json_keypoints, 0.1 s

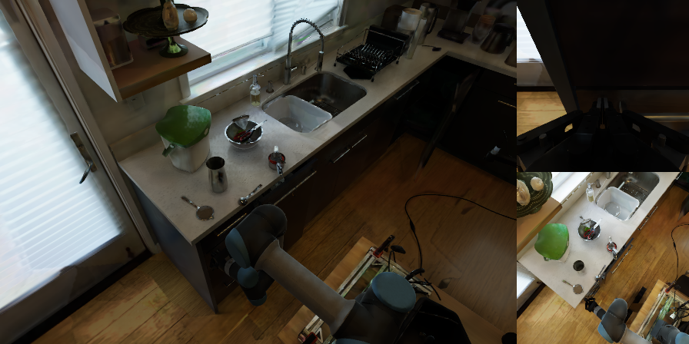R 653 181 -213, 85 -1 -53, -1 -100 0, 1. Camera 15 514 1079, 50 -48 -73, -69 -72 0
{"arm": {"points": [551.5, 181.9, -149.6, 653.5, 191.8, -212.9, 653.4, 170.4, -212.8]}}

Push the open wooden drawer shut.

{"arm": {"points": [550.3, 181.4, -149.0, 652.4, 190.8, -212.2, 652.3, 170.6, -212.1]}}
